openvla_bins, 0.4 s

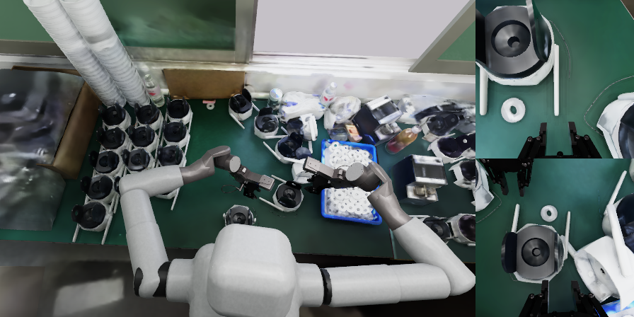R 288 105 1039, -42 19 89, 39 -84 37, 29. L 81 152 1115, 45 57 69, -47 81 -36, 28. Camera 1145, 2 -40 -92

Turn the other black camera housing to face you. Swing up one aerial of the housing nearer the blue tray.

118 130 146 128 128 128 105 139 140 140 128 128 129 107
